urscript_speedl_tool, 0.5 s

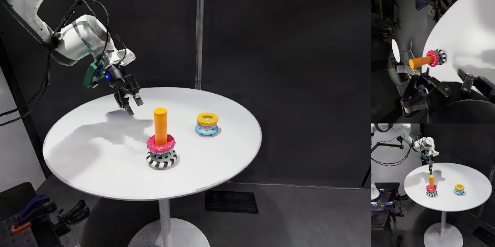R -171 334 693, 48 73 -48, -52 68 52, 84. Camera 482, 0 48 88, 100 0 0

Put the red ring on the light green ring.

speedl(in_tool([0.000, 0.001, 0.000, 0.00, 0.00, 0.00]), a=5)
rq_move(1)
